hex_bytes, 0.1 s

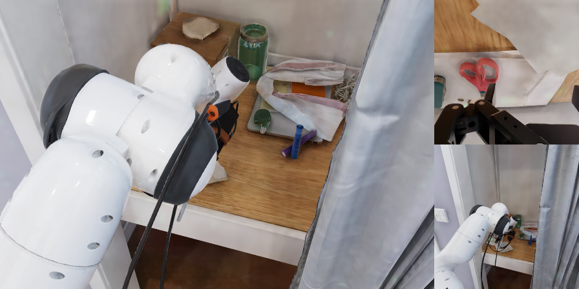R -135 832 787, -54 83 18, -35 -3 -93, 85. Camera 877, 0 74 68, 100 0 0

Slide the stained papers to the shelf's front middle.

82F8238178097EE80C089
